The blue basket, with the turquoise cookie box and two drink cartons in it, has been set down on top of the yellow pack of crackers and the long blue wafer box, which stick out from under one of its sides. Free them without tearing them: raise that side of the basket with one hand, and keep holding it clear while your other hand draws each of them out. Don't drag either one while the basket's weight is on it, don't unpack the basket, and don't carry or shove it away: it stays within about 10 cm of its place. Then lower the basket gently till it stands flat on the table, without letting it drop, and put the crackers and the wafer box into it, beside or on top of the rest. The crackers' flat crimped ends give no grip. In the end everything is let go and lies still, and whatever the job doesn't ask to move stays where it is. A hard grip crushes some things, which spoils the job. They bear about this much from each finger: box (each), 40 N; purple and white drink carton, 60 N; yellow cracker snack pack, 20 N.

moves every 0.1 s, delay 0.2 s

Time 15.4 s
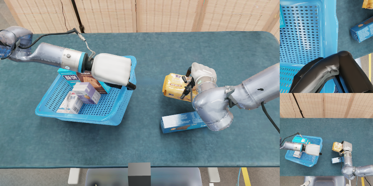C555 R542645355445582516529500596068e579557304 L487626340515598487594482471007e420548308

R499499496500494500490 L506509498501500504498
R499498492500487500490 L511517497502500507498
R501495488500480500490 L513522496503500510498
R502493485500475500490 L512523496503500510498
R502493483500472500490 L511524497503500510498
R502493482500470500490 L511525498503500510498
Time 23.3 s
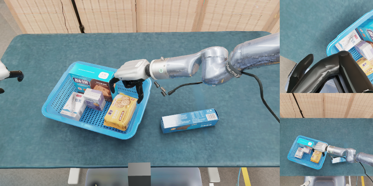C555 R492636340473584454413499550088e580556299 L403614335514598510580483557049e388531269

R564504498501529500500
R569514496502531498500
R566520495501530498500
R562524492500529499500
R559527491500528499500
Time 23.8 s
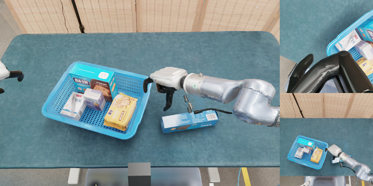C555 R519639335453582469444500583086e602588267 L403614335514598510580483557049e388531269

R555528491500526500500
R544525491500521500500e470528439
R534519493500516500500e467523452
R516508498500510502500
R507503500500504501500
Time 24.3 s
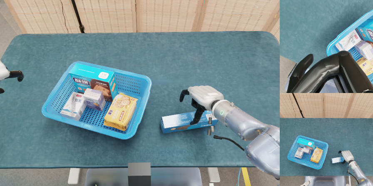C555 R543651330446583489481500598086e596603237 L403614335514598510580483557049e388531269

hold
hold
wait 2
R501509500500500500494
R501519500500500500494
R499522499
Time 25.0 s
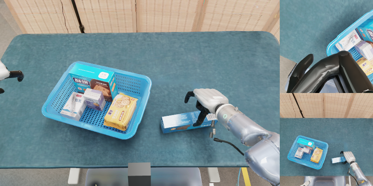C555 R545653331445583491484499599083e591606232 L403614335514598510580483557049e388531269

R498519500e483509493
R498516500e482509494
R497513501
R498506501500501501460
R499502500500500500460
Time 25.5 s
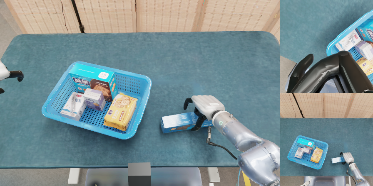C555 R545663330445583491484500599080e586608229 L403614335514598510580483557049e388531269

R499500500500500500460
R499500500500500500465
R499500500500499500465
R499500500500499500465
hold
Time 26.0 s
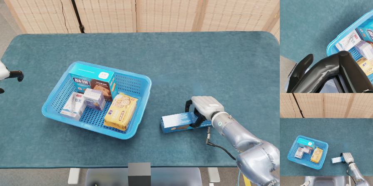C555 R545663330445583491484500599041e585609229 L403614335514598510580483557049e388531269

hold
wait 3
R500484500500497500490
R500469500500493500490
R501449502501488500490
R502440500500486499490
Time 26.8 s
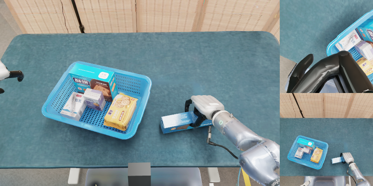C555 R544657330445583488479500598041e592603234 L403614335514598510580483557049e388531269

R488438503501480499490
R474444505500476499490
R454463509500474500490
R441481512501474500490
R434494510500474500490
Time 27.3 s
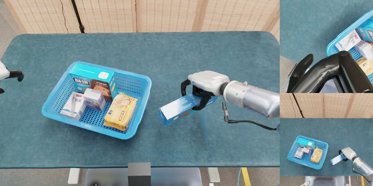C555 R535631333453583470446500584041e610580256 L403614335514598510580483557049e388531269

R432496511500474500490
R432497511499475501490
R430495511499475502490
R427496510497476503490
R422496502495475504490
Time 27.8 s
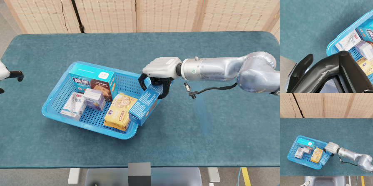C555 R505631340474586456415501552041e598569288 L403614335514598510580483557050e388531269

R447512496496483502490e445522524
R472525494496491501490e466519508
R492521496498497500490
R495505496
R498498499
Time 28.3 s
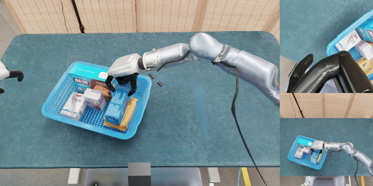C555 R484637342484583447404501529041e576579300 L403614335514598510580483557050e388531269

hold
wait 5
R500510500
R500520500
R500522498
R499518498
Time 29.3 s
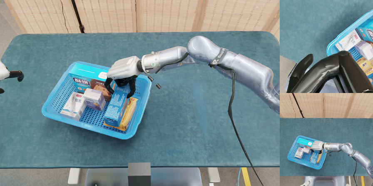C555 R484641342484584448404500529041e575582299 L403614335514598510580483557050e388531269

R499515499
R499514499
R499507499
R499502499
hold
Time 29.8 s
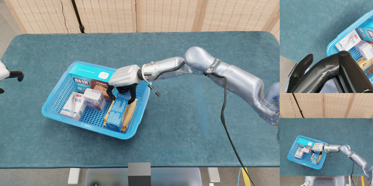C555 R483648341484583447404500529041e572586298 L403614335514598510580483557050e388531269

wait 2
R499499500500500500527
R500499500500500500527
R500500500500500500521
R500500500500500500506
hold
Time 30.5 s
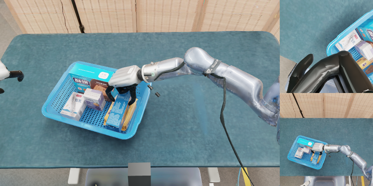C555 R483648341484583447404500529054e572586298 L403614335514598510580483557050e388531269

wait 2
R501487500
R501473500
R514462498501500500514
R527458494501500499514
R542464492501500499526
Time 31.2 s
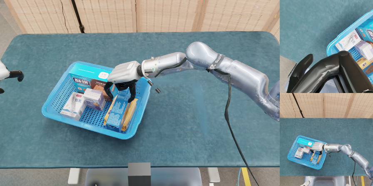C555 R484638340482582446404499529060e578582298 L403614335514598510580483557050e388531269

R548472489501500499521
R543479489500500499521
R534483492500500499513
R518491495500500500508
R506498499
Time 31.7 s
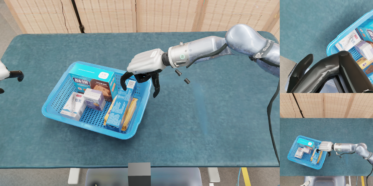C555 R503624335484583447404500529092e592573293 L403614335514598510580483557050e388531269

hold
hold
hold
hold
hold
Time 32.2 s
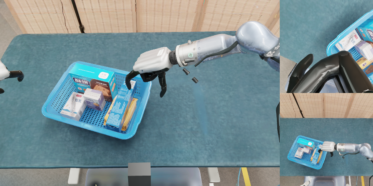C555 R505623335483583447404500529092e595572291 L403614335514598510580483557050e388531269

hold
hold
hold
hold
hold
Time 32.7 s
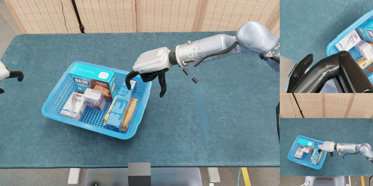C555 R505623335483583447404500529092e595572291 L403614335514598510580483557050e388531269

hold
hold
hold
hold
hold
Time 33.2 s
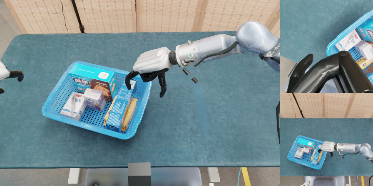C555 R505623335483583447404500529092e595572291 L403614335514598510580483557050e388531269

done
